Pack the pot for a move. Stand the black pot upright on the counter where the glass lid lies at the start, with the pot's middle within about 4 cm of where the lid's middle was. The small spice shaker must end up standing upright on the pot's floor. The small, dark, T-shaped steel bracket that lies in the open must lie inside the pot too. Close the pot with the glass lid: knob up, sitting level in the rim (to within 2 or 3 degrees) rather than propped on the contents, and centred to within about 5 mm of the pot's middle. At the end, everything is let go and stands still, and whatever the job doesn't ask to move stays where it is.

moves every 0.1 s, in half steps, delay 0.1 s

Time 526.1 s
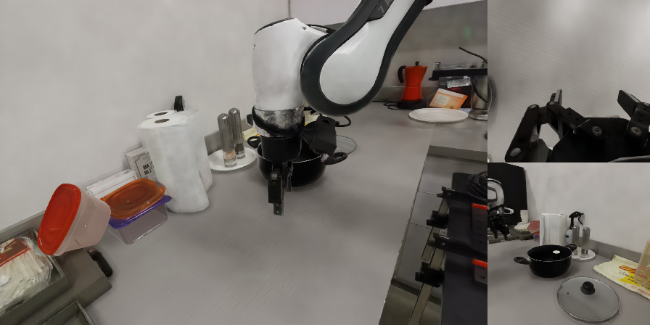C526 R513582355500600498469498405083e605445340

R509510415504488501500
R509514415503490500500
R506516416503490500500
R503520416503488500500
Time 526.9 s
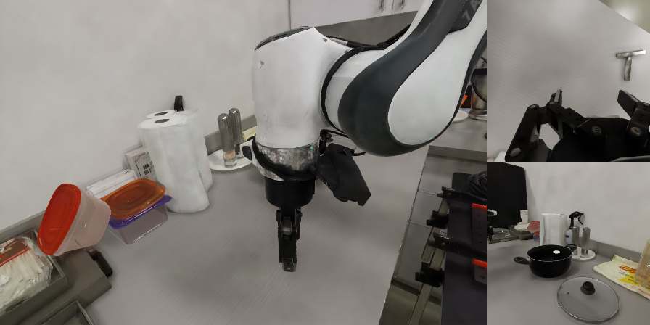C526 R512587327500600499480499402083e601446333

R497520422504490501500
R495516445503492500500
R494514454503492500500
R491512464503494500500
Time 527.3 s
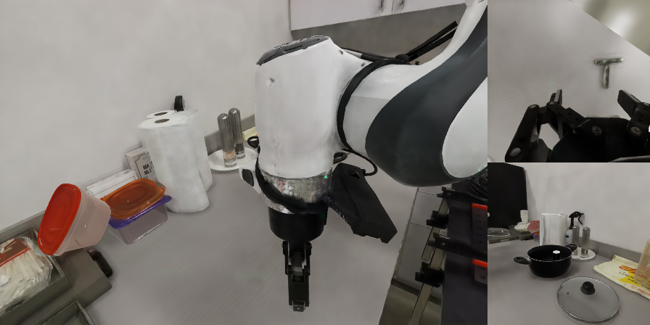C526 R512590313500600499485499401083e599448330

R492510467503494500500
R493510468503494500500
R495508477
R496506482
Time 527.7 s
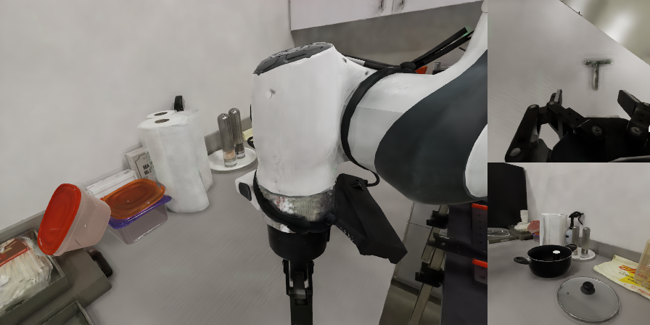C526 R511591308500600499487499401083e597449329

R496506485
R498506486504496501500
R498506486
R498504486
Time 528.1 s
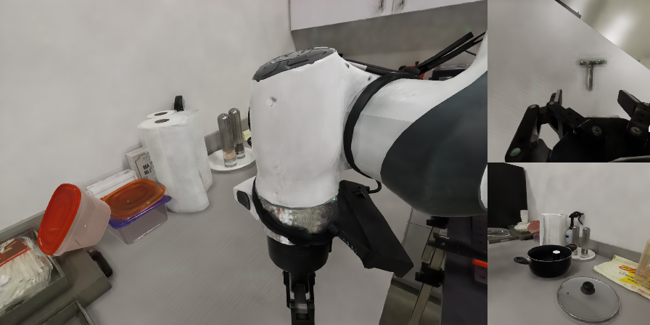C526 R511592305500600499488499401083e596450328

R496504488
R497502493
hold
hold
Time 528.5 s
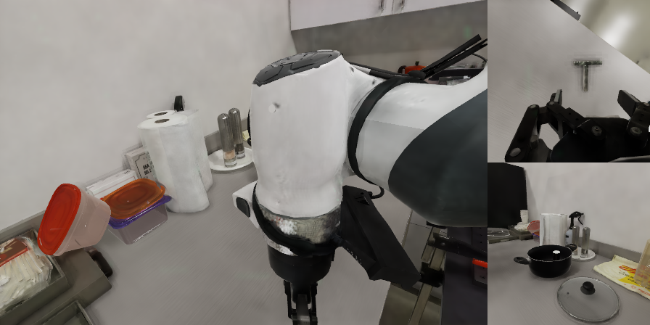C526 R511592303500600499489499401083e595450327

R499502504
R499502504
R499502504
hold
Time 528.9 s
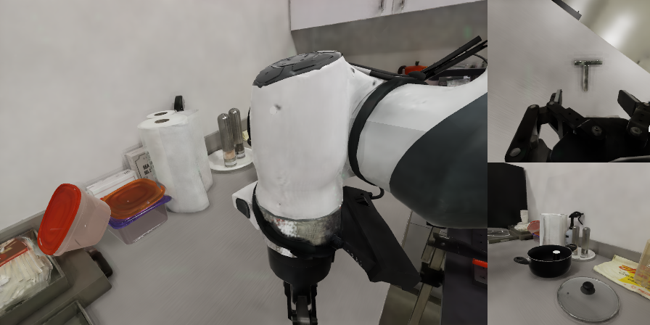C526 R511592303500600500489500401083e595450327

hold
hold
hold
R503514500500498500491
R506530499500496500491
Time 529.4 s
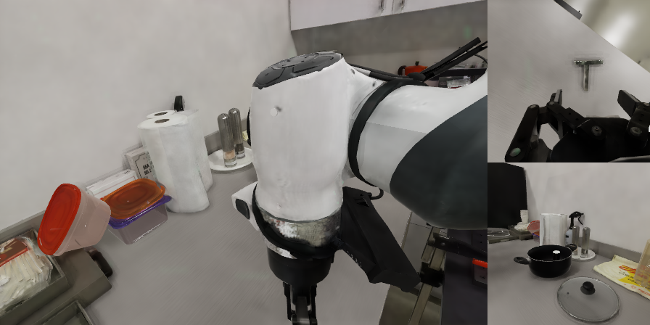C526 R511592303500600500489500401081e594451327

R508548496500496500481
R506558495500496500488
R505548493500498500491
R502542494499498502489
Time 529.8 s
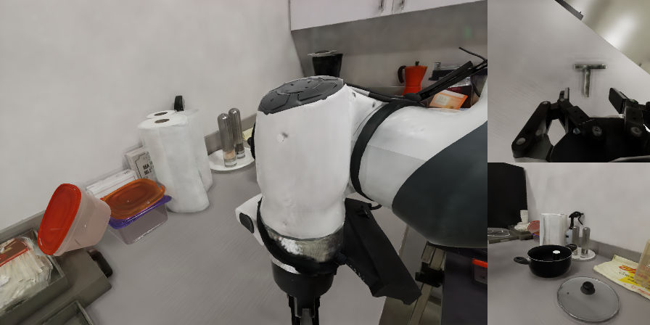C526 R512598303501600501491501400062e592453327

R499534494499498502489
R498530496499498502492
R498526499
R498522499500498503494
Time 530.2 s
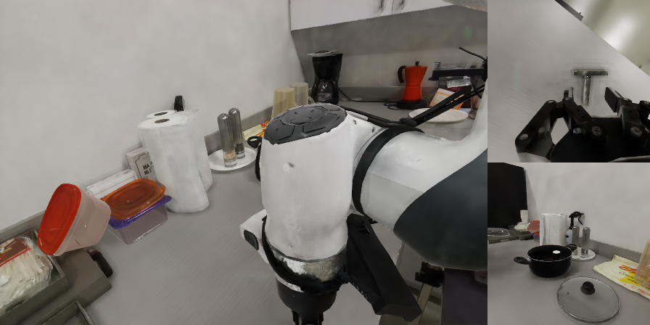C526 R513604302501600500492500400051e588456327

R498520499500498503494
R498520499
R497516498
R497514498
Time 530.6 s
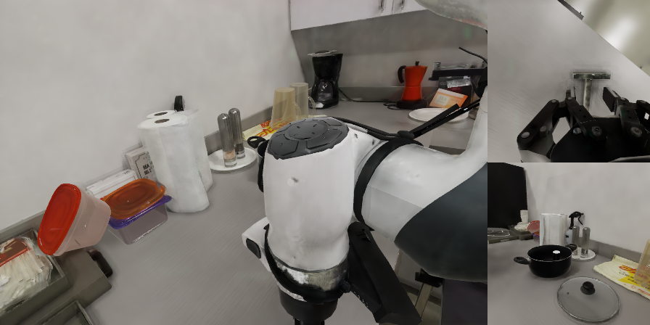C526 R513607301501600500493500400045e587457326

R496512499
R497508500
R497506500
hold
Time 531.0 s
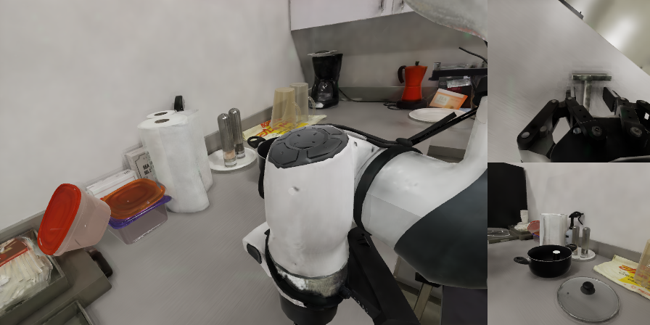C526 R513609301501600500493500400045e585458326

hold
hold
R497500500499500502460
R499500502499500502460
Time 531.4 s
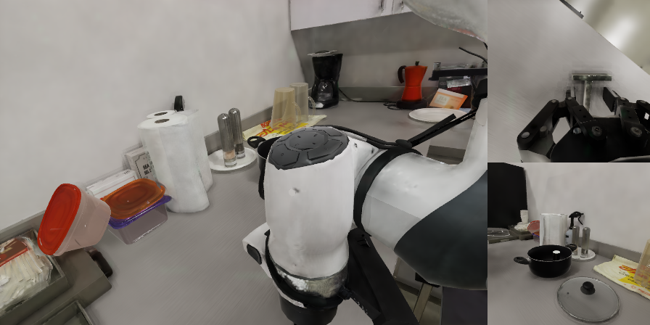C526 R513609301500600500493500400043e585459326

R500500500500500500460
R502500501500500500469
R503500500500500500478
R503500500500500500488
